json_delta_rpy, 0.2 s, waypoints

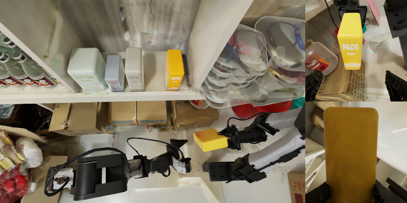R 144 -330 345, -1 94 -35, -83 -20 -52, 42. L 94 -167 352, 35 -91 -22, -82 -18 -54, 94. Camera 51 6 1038, 40 -2 -92, -3 -100 1

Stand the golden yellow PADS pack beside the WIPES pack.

{"right": {"position": {"x": -1.6, "y": -0.1, "z": -0.9}, "rotation": {"roll": -0.7, "pitch": -0.1, "yaw": 0.3}, "grip": 0.00}, "left": {"position": {"x": 16.7, "y": -28.0, "z": -9.4}, "rotation": {"roll": 0.0, "pitch": 0.2, "yaw": 0.3}}}
